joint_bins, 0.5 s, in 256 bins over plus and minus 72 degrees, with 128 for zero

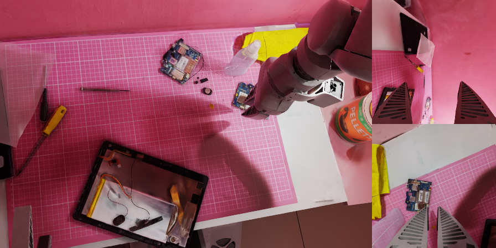R joints 27 -27 -134 -85 -105 51 -35, 537 -172 54, 1 4 -100, -93 38 1, 21. L joints 154 -17 -13 -164 -98 21 25, 360 254 180, 93 -2 -36, 36 -1 93, 119. Camera 370 124 739, 21 -21 -96, -16 -97 18

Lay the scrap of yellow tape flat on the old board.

119 151 127 152 117 119 111 43 128 128 128 128 128 128 128 253
